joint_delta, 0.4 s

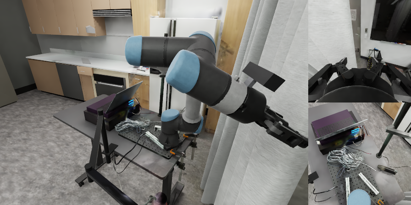R joints -47 -72 53 -53 -29 -111, -638 169 567, -53 -71 -46, -80 60 -1, 85. Camera -732 590 785, 76 -48 -44, -54 -84 0

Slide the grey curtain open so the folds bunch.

R507505501490501499500
